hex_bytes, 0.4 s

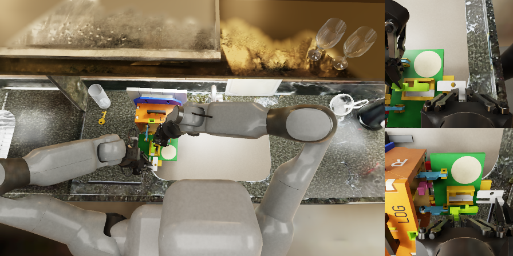R -145 1030 308, -50 87 3, -3 1 -100, 12. L -154 1082 205, 37 93 -1, -4 0 -100, 14. Camera 1217, 1 94 33, 100 -1 0

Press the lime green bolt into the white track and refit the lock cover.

7FD7FA87580D7F2811FFF800800800800800800FFA
